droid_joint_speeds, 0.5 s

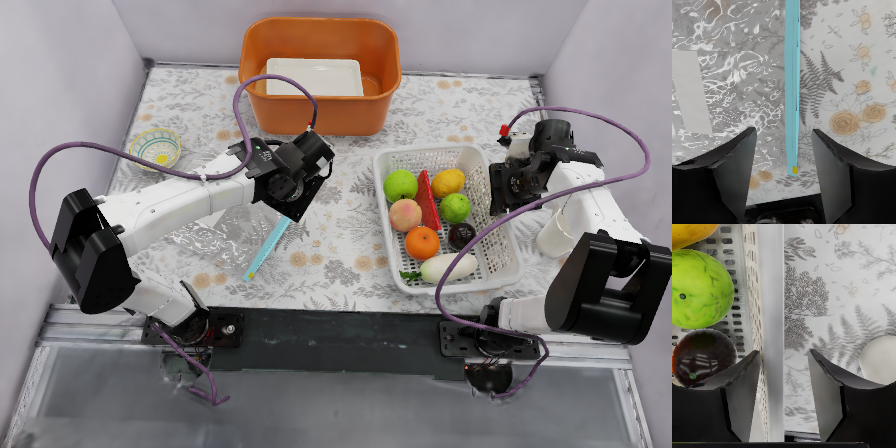R joints -10 78 54 -45 -7 -18, 267 -341 95, 38 6 -92, 17 -99 0, 40. L joints -48 82 66 -53 -22 -14, 233 127 137, 50 0 -87, -43 -87 -24, 46. Camera -180 20 853, 46 0 -89, 4 -100 2

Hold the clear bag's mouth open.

[0.21, -0.38, -0.07, -0.21, 0.06, 0.20, 0.30, -0.23, 0.31, 0.07, -0.14, -0.38, -0.21, 0.50]
